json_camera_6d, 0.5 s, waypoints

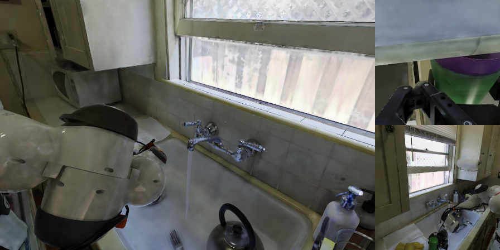R -384 79 871, -77 -53 36, -59 37 -72, 68. Camera 547, 1 -89 -47
{"arm": {"position": [-0.384, 0.079, 0.871], "rotation": [-0.252, 0.766, 0.591, -0.586, 0.365, -0.724], "gripper": 0.068}}

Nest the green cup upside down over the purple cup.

{"arm": {"position": [-0.383, 0.079, 0.871], "rotation": [-0.244, 0.768, 0.592, -0.586, 0.370, -0.721], "gripper": 0.088}}
